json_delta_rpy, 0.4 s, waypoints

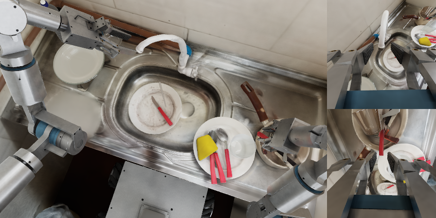R 518 -267 147, 18 -2 -98, -97 16 -18, 31. L 640 234 271, 37 -52 -77, -81 -59 1, 48. Camera 307 18 912, 25 8 -96, 30 -96 0

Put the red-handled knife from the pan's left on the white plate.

{"right": {"position": {"x": 7.7, "y": -4.6, "z": -34.8}, "rotation": {"roll": 0.4, "pitch": 4.3, "yaw": 0.5}, "grip": 0.34}, "left": {"position": {"x": -2.2, "y": -1.5, "z": -3.8}, "rotation": {"roll": 0.1, "pitch": 0.3, "yaw": 0.0}, "grip": 0.53}}
